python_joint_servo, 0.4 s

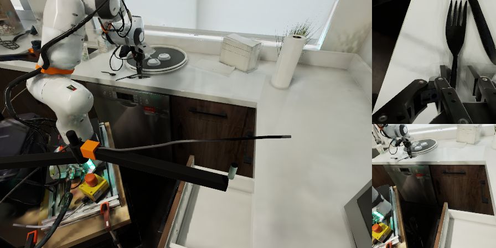R joints 35 27 20 -111 -9 136 75, 356 504 13, -7 2 -100, 29 96 0, 31. Camera 157 -695 615, 30 70 -65, 92 -40 0
arm.servo_j([0.609, 0.474, 0.345, -1.941, -0.161, 2.367, 1.316])
arm.gripper.move(0.031)

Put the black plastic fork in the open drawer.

arm.servo_j([0.607, 0.468, 0.343, -1.957, -0.161, 2.379, 1.314])
arm.gripper.move(0.000)
